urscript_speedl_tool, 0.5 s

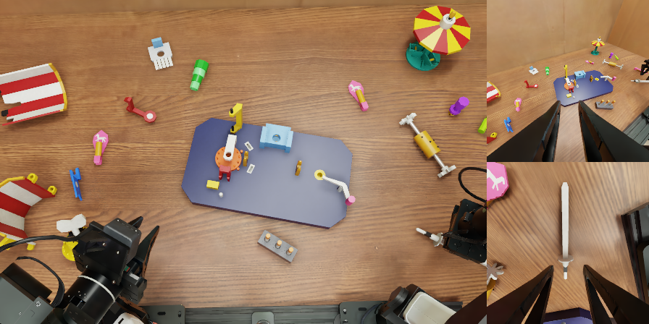R 413 820 125, 2 100 -4, -44 -2 -90, 43. L -145 606 107, 43 41 81, 88 0 -47, 26. Camera 886, 0 94 33, 100 0 0

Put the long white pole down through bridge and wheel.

speedl(in_tool([0.003, -0.002, 0.032, -0.01, -0.01, 0.01]), a=5) # right
rq_move(133) # right
speedl(in_tool([0.000, 0.000, 0.000, 0.00, 0.00, 0.00]), a=5) # left
rq_move(183) # left
